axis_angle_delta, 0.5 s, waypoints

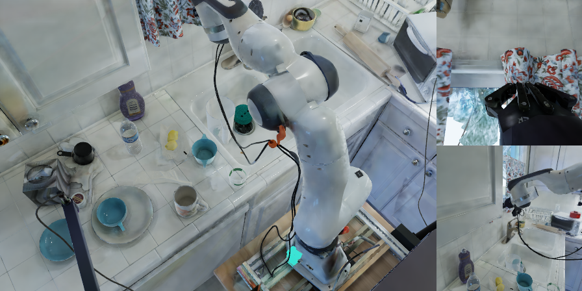R 834 -169 599, 89 -2 -46, 1 100 -2, 5. Camera -115 473 1461, 42 -33 -85, -61 -79 0

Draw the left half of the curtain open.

position: -1.4 4.8 0.1; rotation: 0.98 0.18 0.03 1.1; gripper: 0.0
